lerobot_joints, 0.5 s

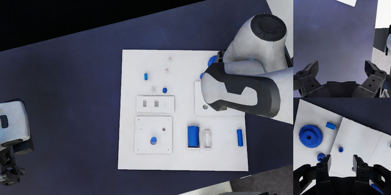R joints -16 -1 11 -157 5 156 32, 398 -283 93, 1 4 -100, -100 -5 -1, 42. L joints 0 -40 1 -154 0 112 45, 325 256 304, -3 -1 -100, -100 -1 3, 85. Camera 166 19 990, 27 -8 -96, -28 -96 0
{"right_j1.pos": -15.6, "right_j2.pos": -0.8, "right_j3.pos": 10.5, "right_j4.pos": -156.6, "right_j5.pos": 5.2, "right_j6.pos": 155.7, "right_j7.pos": 32.4, "right_grip.pos": 49, "left_j1.pos": 0.2, "left_j2.pos": -39.9, "left_j3.pos": 1.1, "left_j4.pos": -153.8, "left_j5.pos": 0.2, "left_j6.pos": 112.0, "left_j7.pos": 45.1, "left_grip.pos": 100}

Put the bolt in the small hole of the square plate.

{"right_j1.pos": -15.1, "right_j2.pos": 0.1, "right_j3.pos": 9.5, "right_j4.pos": -156.3, "right_j5.pos": -0.4, "right_j6.pos": 156.6, "right_j7.pos": 37.4, "right_grip.pos": 49, "left_j1.pos": 0.2, "left_j2.pos": -39.9, "left_j3.pos": 1.1, "left_j4.pos": -153.8, "left_j5.pos": 0.2, "left_j6.pos": 112.0, "left_j7.pos": 45.1, "left_grip.pos": 100}
